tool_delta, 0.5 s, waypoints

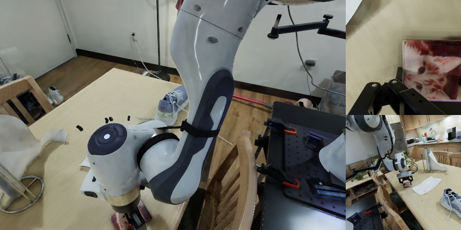R -118 601 233, 0 100 0, 60 0 -80, 76. Camera 606, 0 66 75, 100 0 0

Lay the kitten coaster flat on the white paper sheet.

R517470448500500500459
